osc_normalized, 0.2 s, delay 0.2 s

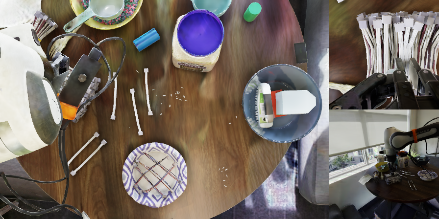R 702 193 70, -1 0 -100, -88 47 0, 13. Camera 614 -64 852, 5 3 -100, 0 -100 -3

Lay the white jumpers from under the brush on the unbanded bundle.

[0.008, 0.000, -0.002, -0.005, -0.003, 0.003, 1.00]
